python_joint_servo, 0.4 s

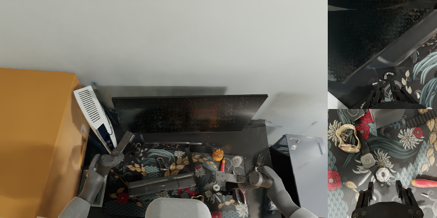R joints 17 70 -51 -104 11 18 50, 291 -238 58, 3 43 -90, 100 -6 0, 46. L joints 0 40 20 -95 -30 33 -13, 470 223 51, 63 -37 -68, -49 -87 1, 14. Camera 48 51 1325, 45 2 -89, 8 -100 2
right.servo_j([0.293, 1.217, -0.888, -1.811, 0.183, 0.311, 0.872])
right.gripper.move(0.046)
left.servo_j([-0.004, 0.699, 0.357, -1.650, -0.523, 0.582, -0.225])
left.gripper.move(0.014)

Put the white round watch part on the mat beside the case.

right.servo_j([0.311, 1.102, -0.941, -1.729, 0.095, 0.288, 0.873])
right.gripper.move(0.045)
left.gripper.move(0.013)
